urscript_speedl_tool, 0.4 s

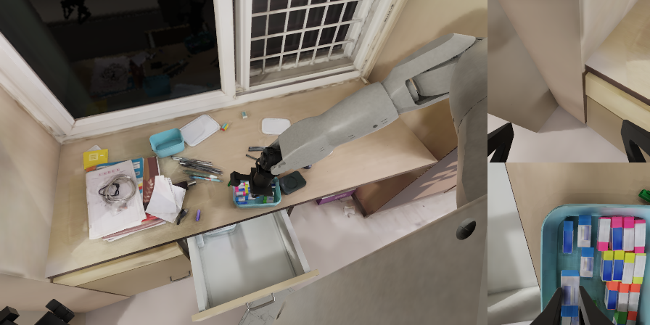R 40 787 373, -25 97 -7, -6 6 100, 14. L -513 712 -9, -69 60 39, 57 12 82, 89. Base. Head -57 57. Camera 866, 0 84 54, 100 0 0

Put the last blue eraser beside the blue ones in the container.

speedl(in_tool([0.003, 0.003, 0.017, 0.02, 0.02, 0.00]), a=5) # right
rq_move(230) # right
speedl(in_tool([0.000, 0.000, 0.000, 0.00, 0.00, 0.00]), a=5) # left
rq_move(3) # left
set_base([0.000, 0.000, 0.000])
set_head([0.00, 0.00])
